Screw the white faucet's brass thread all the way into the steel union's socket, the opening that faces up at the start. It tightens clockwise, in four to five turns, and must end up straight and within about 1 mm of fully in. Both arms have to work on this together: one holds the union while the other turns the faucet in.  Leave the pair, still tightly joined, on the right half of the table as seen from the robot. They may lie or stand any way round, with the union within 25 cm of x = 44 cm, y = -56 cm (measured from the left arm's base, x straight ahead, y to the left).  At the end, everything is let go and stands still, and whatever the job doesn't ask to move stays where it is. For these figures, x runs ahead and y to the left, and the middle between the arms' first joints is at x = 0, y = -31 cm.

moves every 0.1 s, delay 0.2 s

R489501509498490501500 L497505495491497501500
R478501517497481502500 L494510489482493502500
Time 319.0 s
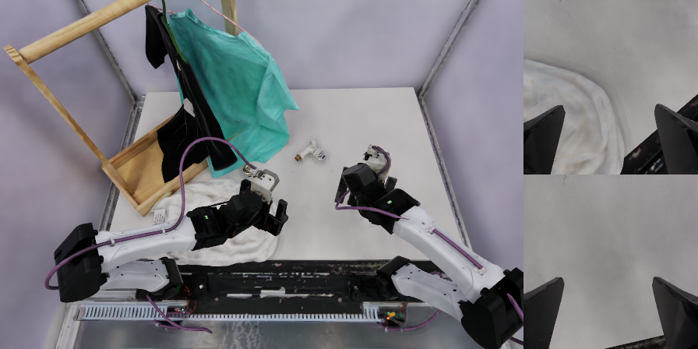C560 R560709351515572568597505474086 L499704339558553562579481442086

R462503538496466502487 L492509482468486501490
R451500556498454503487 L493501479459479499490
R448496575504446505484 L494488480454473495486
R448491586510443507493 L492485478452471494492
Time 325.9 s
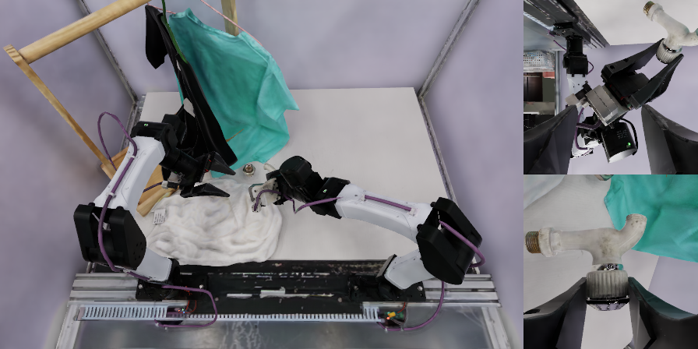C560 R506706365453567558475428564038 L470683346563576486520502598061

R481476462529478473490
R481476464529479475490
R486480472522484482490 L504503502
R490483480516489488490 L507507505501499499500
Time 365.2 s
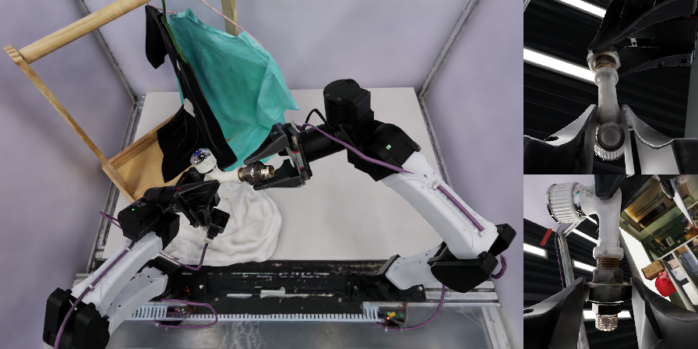C560 R488613316404511473526575439044 L475624318590460484528527592023

R503496498502499502490
R503496497502499502490
R503496497502499502490
R503496497502499502490
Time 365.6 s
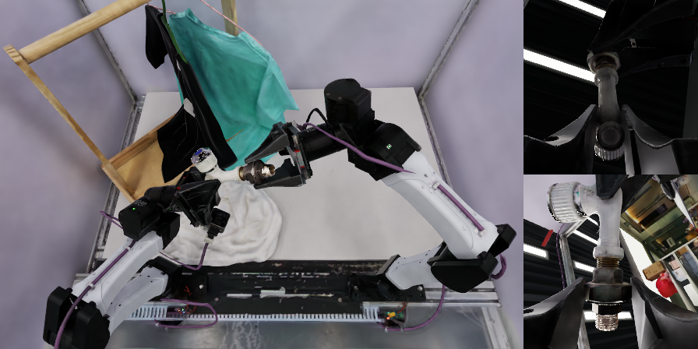C560 R488613317404511473526575439044 L476624318590460484528528592023

R503496497502499502517
R502496497502499502517
R502496497502499502514
R498502498 L498496499
R494508502497500497500 L498494499502498498490
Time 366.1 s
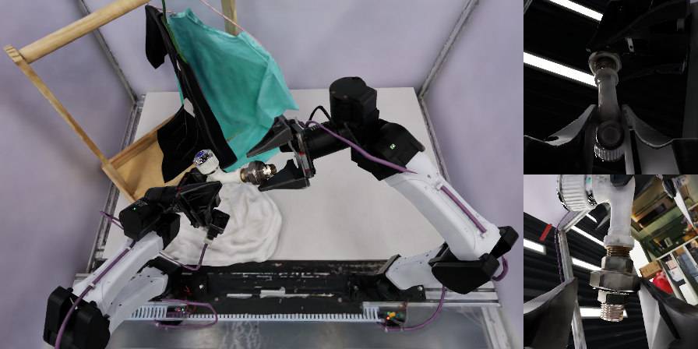C560 R490611316404508473523578442060 L476626318591462483529528592023

R492510504496501496500 L498494500501498498490
R492511505495501495500 L498494501501498497490
R501508503494501494520 L497494501501498497490
R511505499494500493520 L497494501501498497490
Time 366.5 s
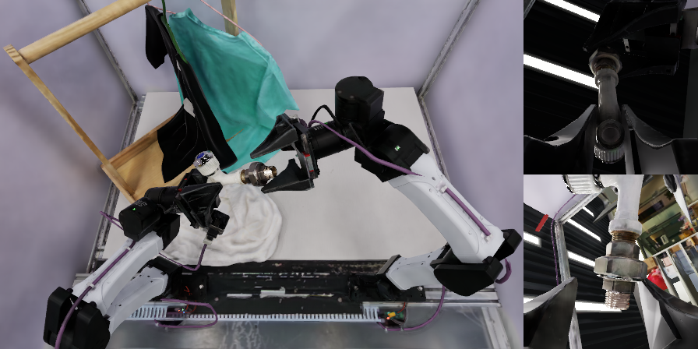C560 R491609315404507471522580444060 L476626317591463483529528592023

R521499496495500494514 L497494502501498497490
R529493493498499496500 L498494501500498497490
R524495494515499503500 L499496502481509502490
R517499493531498508500 L500498503461519507490
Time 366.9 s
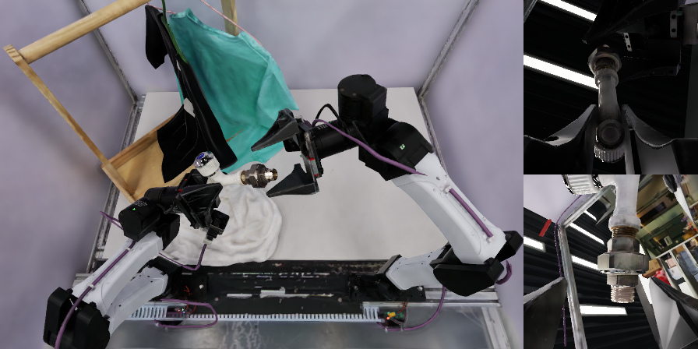C560 R493609316404509473524577441080 L476626317591463483528527592023

R513506496547498510500 L502499504441528512490
R513513501556500509500 L505500501431534516490
R515517508563502506500 L507500500426535518490
R516523514565504503500 L510498502424535520490
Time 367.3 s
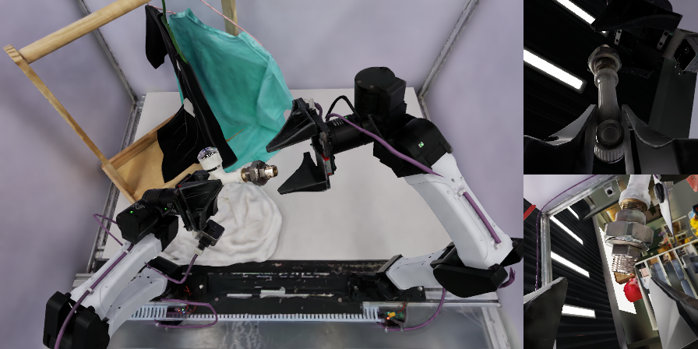C560 R498606314403508476517592465080 L476626318591463481538555574023

R518525518568504499500 L512498505421533520490
R521528521569504496500 L514500508419532521490
R522526521570501494500 L516500509418529520490
R523526521569499493500 L517501511418527519490
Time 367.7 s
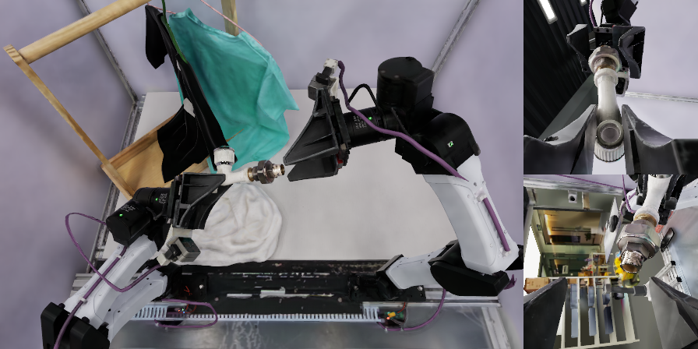C560 R504607315402513487509596527080 L478625318590464477540591512023

R522523520568495493500 L518501512417525517490
R522521519568492494500 L518501513416523516490
R521516514567487498500 L518499513415521513490
R520512510567483501500 L516494512415519510490
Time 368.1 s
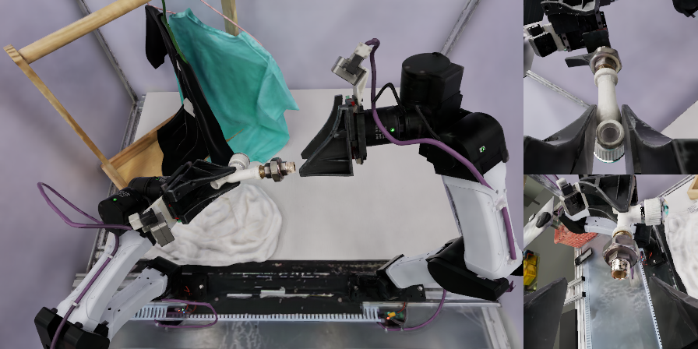C560 R510611320402520499511557581080 L482624320592466480518580443023

R518510503565479503500 L514491511416517507490
R515509499564476505500 L513489510416517505490
R511510500562476504500 L510488509417517502490
R508510502562478504500 L508486508417517500490
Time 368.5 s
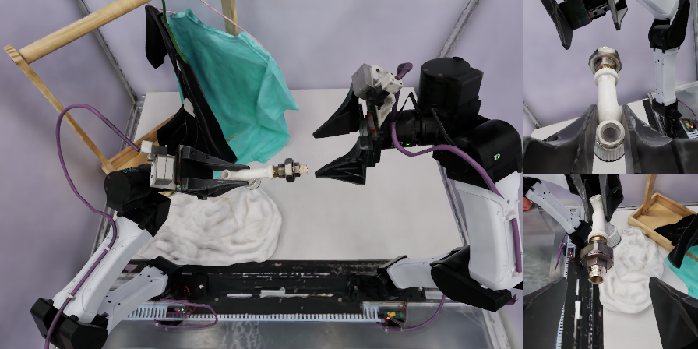C560 R517614324402521501501498600080 L487626324594467489495519402023

R504509500561480502500 L503485505418518497490
R502511497559482500500 L501482502419519495490
R501509494558483500500 L500484502420519494490
R501510493556483500500 L500489504421519494490
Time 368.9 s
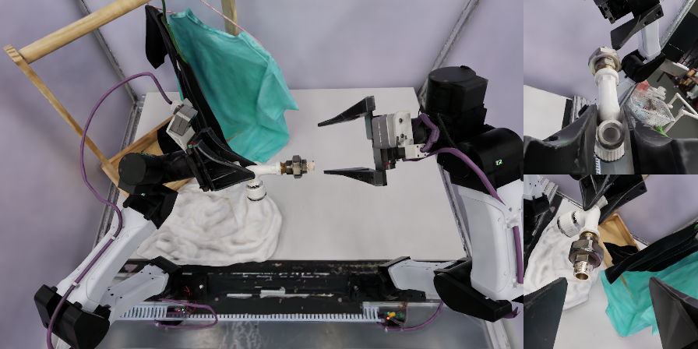C560 R520616327402520497485441579080 L490627327595468503483444419023

R500512493545485499500 L501496503432517496490
R500513493534487499500 L502504502443515497490
R500513495519491498500 L502505502461510498490
R500512495508494498500 L501502500476507498490
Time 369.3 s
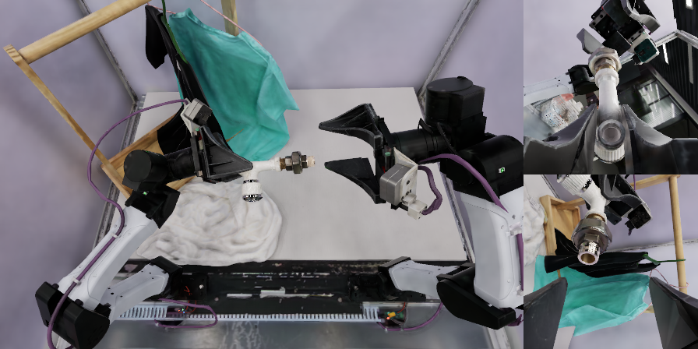C560 R520616327403523496477408533080 L490625327595470510473407474023

R500511495501495499500 L499497498487504498490
R500511495497497499500 L499495496493503498490
R500511495495497499500 L499496496496502498490
R500511495493497499500 L499496495497502498490
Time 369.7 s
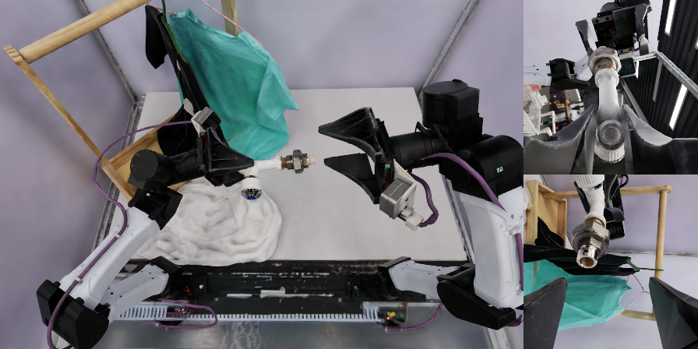C560 R520617328403524496475404516080 L491627328595473513472404499023

R500508495494497499500 L499496495498502498490
R500507497495498499500 L499497496
R500505499496499499500 L499498497
R499503501 L499499498
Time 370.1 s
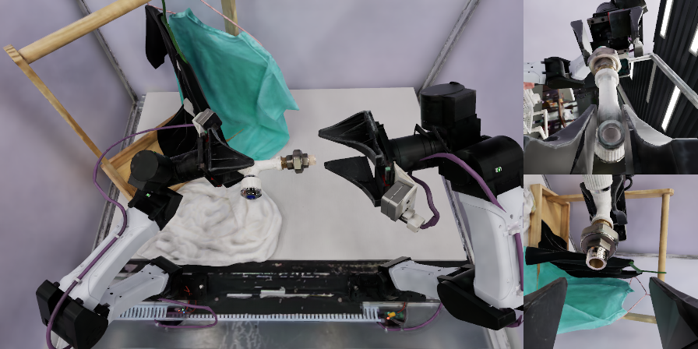C560 R521618326403525494475405518080 L491626327595472513472404503023

R499502502 L499499499
L499498499
L499498499
hold
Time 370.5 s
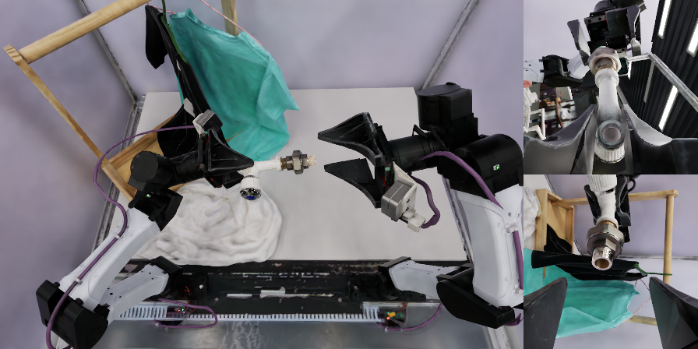C560 R520619326404525492474406520080 L491626327595472512471404504023

hold
hold
hold
hold
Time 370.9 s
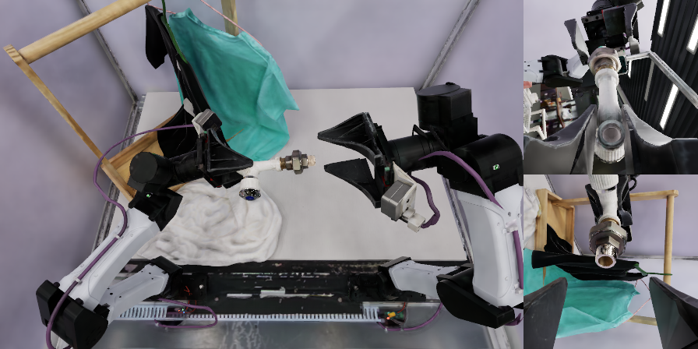C560 R520619326404525492474406520080 L491626326595471512470405503023

R494494505498505503500
R488488510496510507500
R482489506495513509500
R479484502495515511500
R477486501499512509494
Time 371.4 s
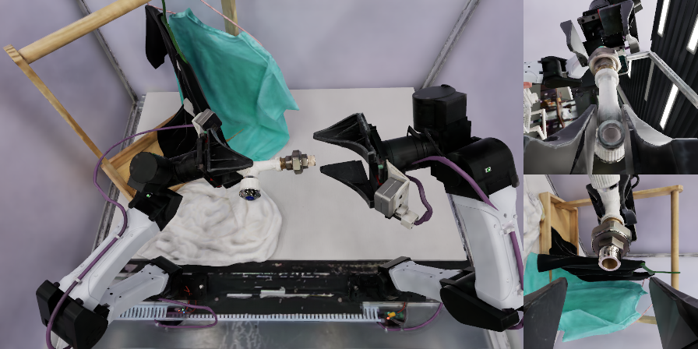C560 R518622327403524493475407527080 L491626326595471512470405503023

R476491505501509506494
R478495509502507503492
R480498510502506502495
R487499509502505501487
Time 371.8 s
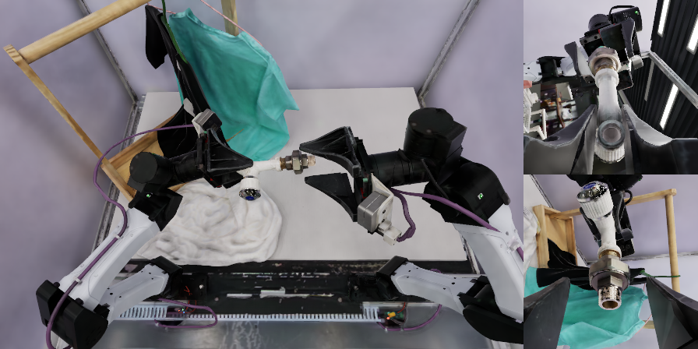C560 R511621321402518494481407531074 L491626326595471512470405503023

R493498507502504501489
R498495507503504501461
R500494506503503502467
R501493504504503502477
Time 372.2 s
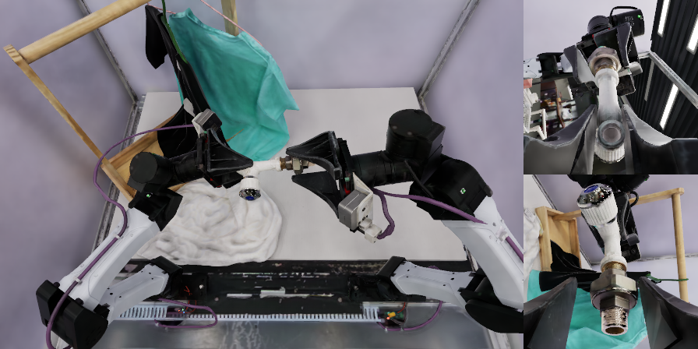C560 R506624323402520495479408533056 L491626326595471512470405503023

R501496503502503501489
R501496502502503501489
R501496503502503501489
R501496502502502501490
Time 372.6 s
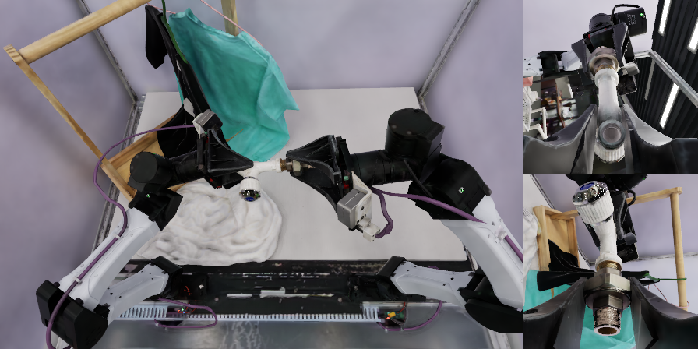C560 R506623323402519495480408532040 L491626326595472511471404503023

R501496502502502501490
R501496502
R501496502
R501496502
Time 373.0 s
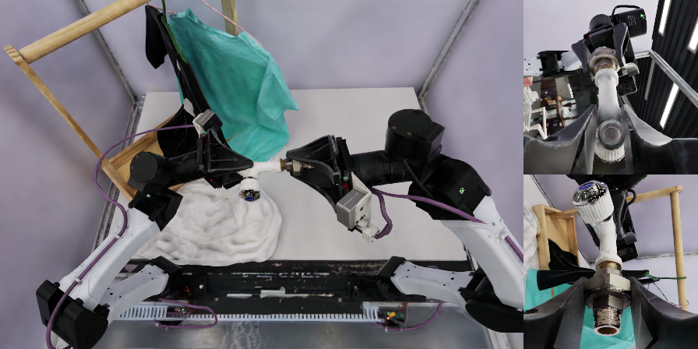C560 R506623323402519496480407532040 L491626326595472511471404503023

R501496502
R501496502
R501496501
R500496501
R500496500
R500496501
R501496501
R501497501
R500497500
R500497500
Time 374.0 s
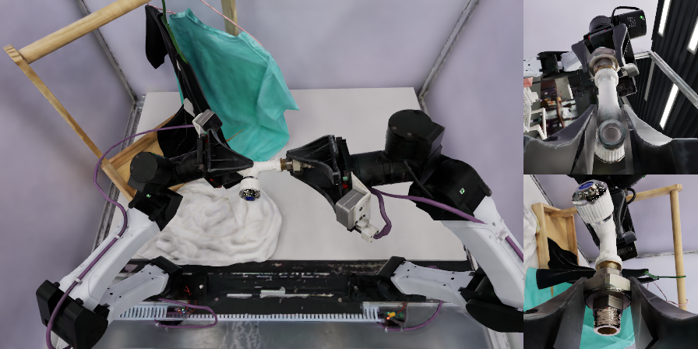C560 R506623323402519497481407532040 L491626326595471512471404503023

R500497500
R500497500
R500497500
R500497499
R500497499
R500497499
R501497500
R501497500
R500497500
R500498499
R500497498482502502490 L500498497520497499490
R500497498463505503490 L499496494539493499490
R500496497444508504490 L499495493559489498490
R499497497432509505490 L499496492571487498490
R499498498426510505490 L499498493576486499490
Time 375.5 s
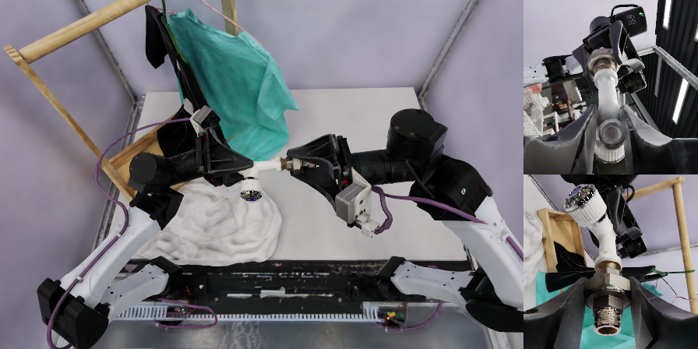C560 R506622323402517498483413546040 L491625326594468510469406487023

R499499498424509505490 L499500494577486500490
R498500497423509505490 L499502494577485500490
R498500497423509505490 L500503494576485500490
R499501497423509505490 L501506495575486501490
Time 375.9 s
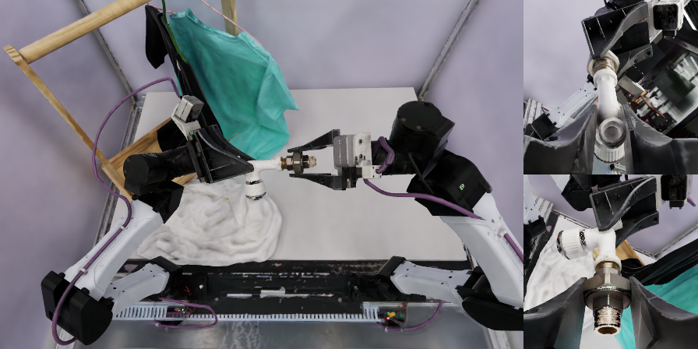C560 R505620323401510501496457590040 L491623327592460499472437427023

R499501498423509505490 L502507497574485502490
R499502499423509505490 L502510499573485502490
R499503499423509505490 L503512500571485502490
R500504498426508505490 L503515501566486503490
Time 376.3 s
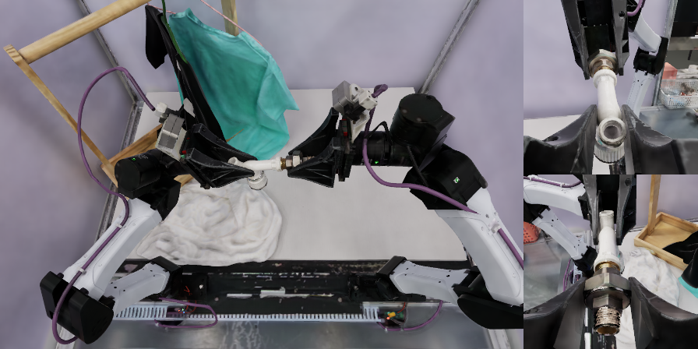C560 R505619323400506507509522597040 L490621326592463485485503401023

R500505498429507505490 L504517502561487504490
R501508497435506504490 L505520502554489505490
R501510498439506503490 L505524503548489506490
R501511498442505502490 L505525504544490506490
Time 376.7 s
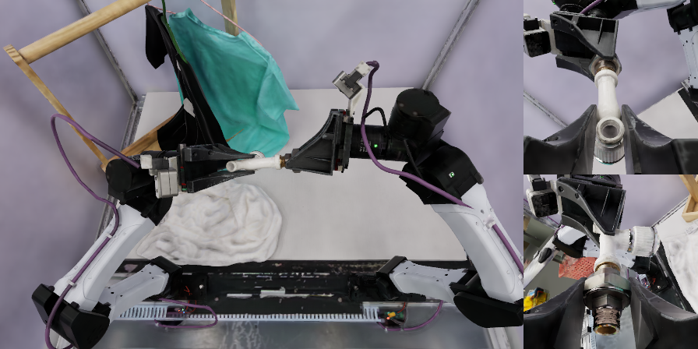C560 R505616324401506514514575564040 L489619325593472477501566425023

R501512497444505502490 L505525504541491506490
R501512498442506502490 L505526504543490506490
R501512498440506502490 L505526504545490506490
R502512497436507503490 L505525503549489506490
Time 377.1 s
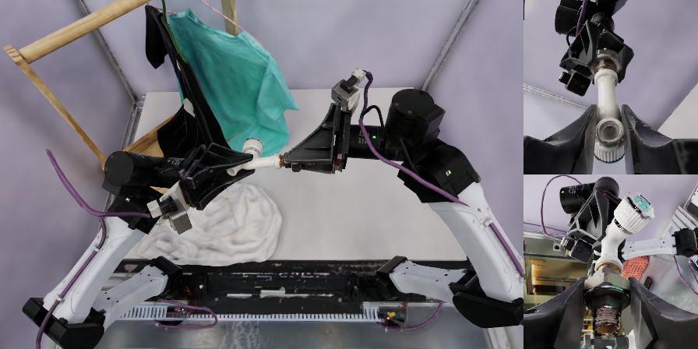C560 R504616326402509518513597522040 L489619324596482477510594467023

R502513498433508503490 L505525503552488505490
R502513497439506503490 L504523501545490505490
R501513495448505502490 L504521498538492504490
R501511495463502501490 L503519497523496505490
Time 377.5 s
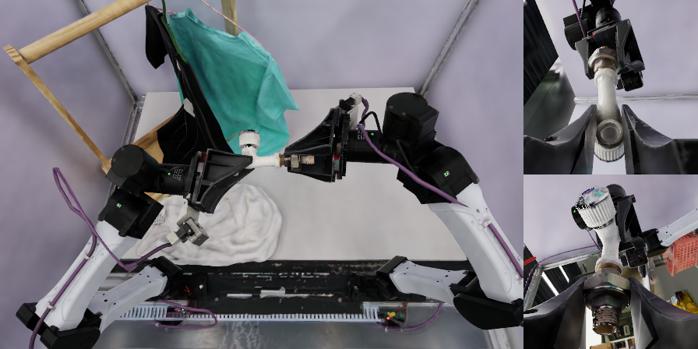C560 R505617327403514520508595471040 L489620323598491482513597519023

R501510494475501501490 L503518496512499506490
R501510495483500500490 L503519497503501506490
R501510495488499499490 L503519497498503506490
R501509495491498499490 L503517496496503506490
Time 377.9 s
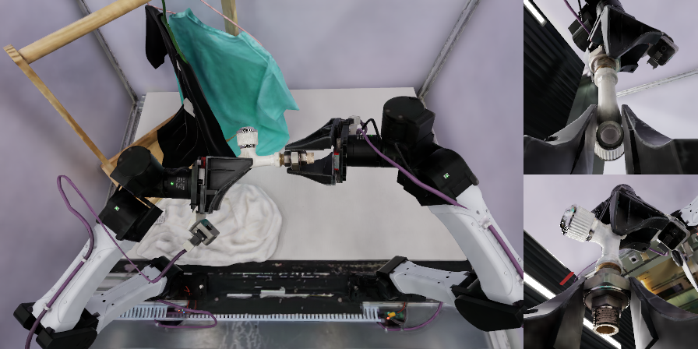C560 R505617327404518520504583444040 L490620323599494488511588547023

R501509495492498499490 L503518496495504506490
R501509495493498499490 L503517497494503506490
R501506495495498499490 L503515497494503505490
R500503496497498500490 L502513497494503504490
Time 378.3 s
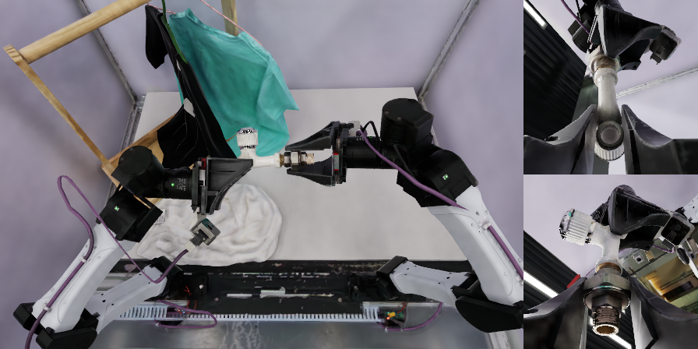C560 R505618327404519520503579439040 L490621323599496488509586549022

R500500497 L502510498495503503490
R500499497 L502509498496502503490
R500497498 L502507499496502502490
R500496499 L501506499497502502490
